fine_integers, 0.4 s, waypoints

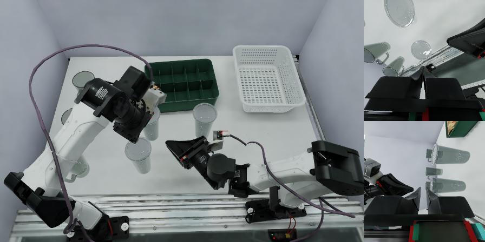R 190 37 213, 86 52 -5, 2 -11 -99, 16. L 193 141 265, 24 -19 -95, -65 -76 -1, 1. Camera -181 50 928, 53 -7 -84, -12 -99 1
19013,3745,21294,-15116,7504,-8663,1618,19339,14113,26458,28218,-10391,4525,120

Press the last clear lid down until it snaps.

19016,3439,19884,-15508,7487,-8890,1487,19334,14117,26456,28227,-10395,4500,172
